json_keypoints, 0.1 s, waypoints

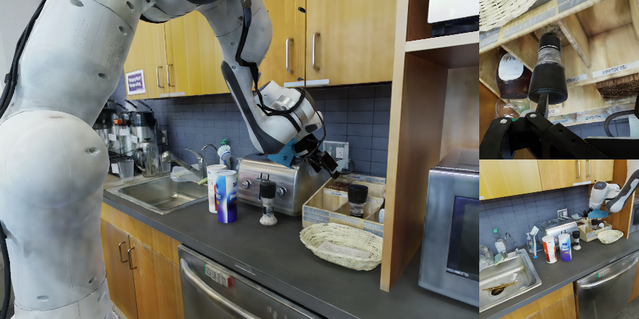R 724 -58 196, 57 -31 -76, 49 87 1, 86. Camera -102 -438 418, 73 66 -19, 67 -74 -3
{"arm": {"points": [656.3, -20.5, 287.9, 698.4, -104.0, 195.9, 750.5, -11.6, 197.0]}}

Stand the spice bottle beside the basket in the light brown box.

{"arm": {"points": [616.8, 22.8, 290.0, 667.8, -56.0, 198.1, 708.6, 42.5, 198.2]}}
